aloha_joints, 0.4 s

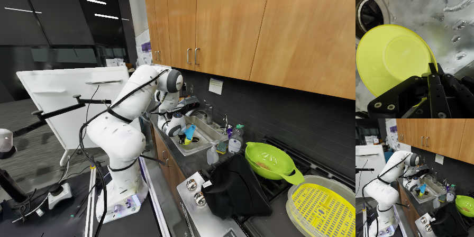R joints 28 48 9 -126 20 193 -116, 473 323 48, 24 20 -95, -75 -59 -31, 4. Camera 38 -426 760, 40 78 -47, 88 -48 -4
[0.483, 0.841, 0.165, -2.193, 0.345, 3.364, -2.023, 0.04]

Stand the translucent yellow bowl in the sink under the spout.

[0.479, 0.874, 0.166, -2.168, 0.342, 3.387, -2.025, 0.00]
